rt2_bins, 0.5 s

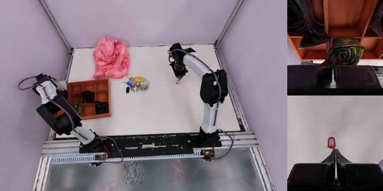R 398 -208 84, 25 -10 -96, 26 -95 16, 3. L 215 482 84, 13 0 -99, 13 -99 2, 2. Camera -177 47 947, 47 -2 -89, -5 -100 0

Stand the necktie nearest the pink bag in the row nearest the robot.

0 124 123 127 112 138 158 255 127 128 118 129 128 127 255
